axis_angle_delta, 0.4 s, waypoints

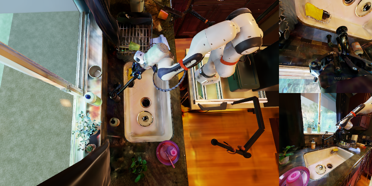R 626 92 242, 53 17 -83, -31 95 0, 1. Camera 569 446 1233, 0 -22 -98, -100 0 0

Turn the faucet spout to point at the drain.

position: -3.9 4.4 0.8; rotation: 0.16 -0.92 -0.36 0.7; gripper: 0.0
